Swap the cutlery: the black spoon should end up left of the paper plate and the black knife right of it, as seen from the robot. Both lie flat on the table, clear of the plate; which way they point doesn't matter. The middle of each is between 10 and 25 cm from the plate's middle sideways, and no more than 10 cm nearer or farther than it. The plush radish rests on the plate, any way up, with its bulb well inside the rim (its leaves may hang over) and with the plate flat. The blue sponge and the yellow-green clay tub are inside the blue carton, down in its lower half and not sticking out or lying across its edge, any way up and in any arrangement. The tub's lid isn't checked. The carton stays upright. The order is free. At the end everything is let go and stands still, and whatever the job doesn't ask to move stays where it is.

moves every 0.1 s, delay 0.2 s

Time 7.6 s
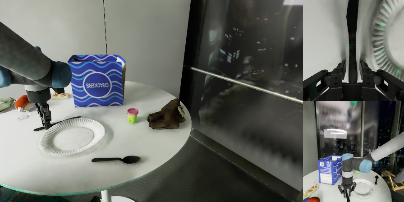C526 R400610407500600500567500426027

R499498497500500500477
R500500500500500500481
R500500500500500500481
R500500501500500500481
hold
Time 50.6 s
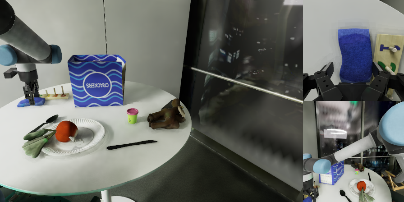C526 R361609456500600499472501596075

R503499495
R503499495
R503499495
R503499496
R502500497
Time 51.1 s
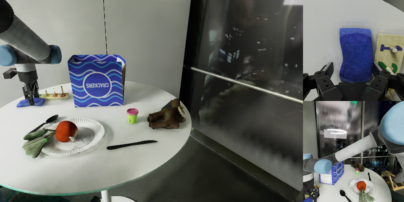C526 R361609455500600499472501596075

R502501497
R502501498
R502502498
R501503499
R501503499
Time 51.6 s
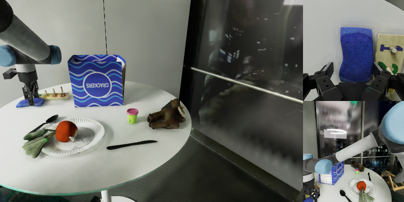C526 R361609454500600500472500596075

R501504499
R501504499
R501504499
R501503500
R501503500
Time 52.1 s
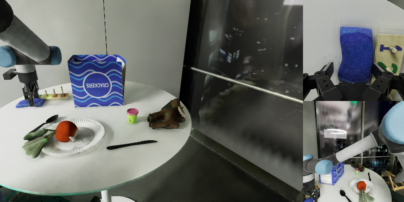C526 R361610454500600500472500596075

R501502500
R501502500
hold
R500500500500499500460
R500500500500499500460
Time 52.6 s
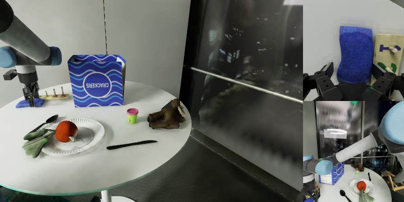C526 R362611454500600500472500596075

R500499500500499500460
hold
R500499500500500500460
R500499500500500500460
R500499500500500500460
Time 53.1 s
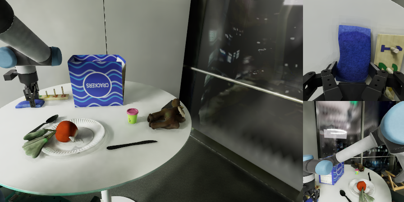C526 R362611454500600500471500596059

R499495502500502500460
R499484510500506500490
R498467520500513500490
R497446531501521500490
R496424539501529500460
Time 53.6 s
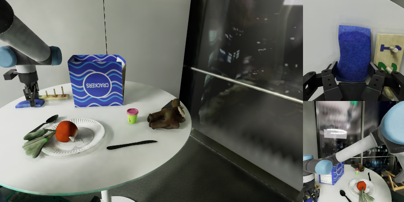C526 R362610455500600499473501596057

R496405542501536500460
R497390541501540500460
R499380535500543500490
R501377527500544500490
R503380517500542500490
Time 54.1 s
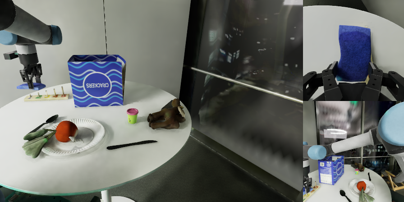C526 R361588466500600499502501600057

R504390508501539500490
R504406502501533500490
R503429499501525500490
R502453498501516500490
R501472498501509500490
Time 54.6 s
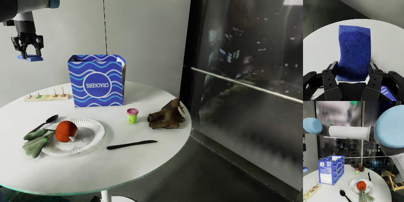C526 R362555471500600499542501591057

R501484499501505500490
R500491500
R500494500
R500495500
R500496500
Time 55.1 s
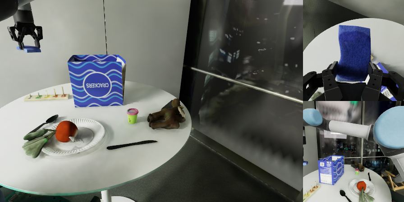C526 R362547470500600500552500585057

R500497500
R500498500
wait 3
R516498502500505500490
R558498507500519500490
R613498508500537500490
R606499507500535500490
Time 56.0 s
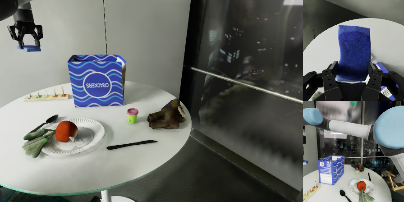C526 R363545471500600500554500584056

R645500500500549500490
R613500497500538500490
R638501487500547500490
R605502487500536500490
R614503480499540500490
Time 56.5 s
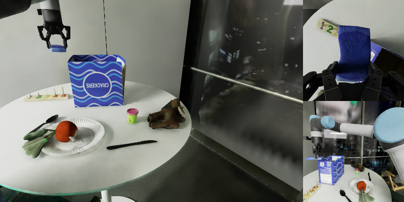C526 R397545472500600500582500558056

R598503479499535500490
R573503483499526500490
R548502488500518500490
R527502492500510500490
R513502496500505500490
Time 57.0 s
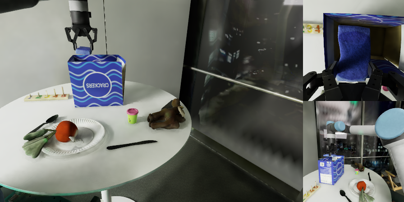C526 R427545467500600500597500524056

R506502498
R503502499
R501501499
hold
hold
